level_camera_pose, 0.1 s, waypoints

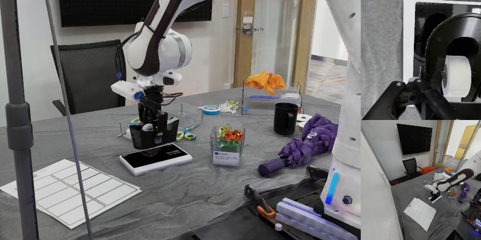R -84 422 1039, 1 100 -1, -53 1 85, 58. Camera 502, 0 33 94, 100 0 0
R479605510501600499447501585058

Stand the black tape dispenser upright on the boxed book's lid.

R477608510500600500449500586018
